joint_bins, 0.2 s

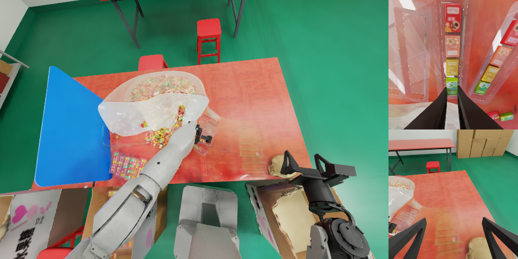R joints 32 -3 -3 126 -4 -27 -1, 436 -251 386, 92 -2 -40, -2 -100 0, 89. L joints 23 13 -42 -46 -57 8 59, 541 147 24, 0 0 -100, -98 21 0, 15. Torso joints -87. Base. Head 15 60. Camera 353 67 840, 29 11 -95, 13 -99 -8

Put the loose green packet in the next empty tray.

128 128 128 128 128 128 128 253 128 128 127 129 128 127 128 86 128 128 128 128 128 128
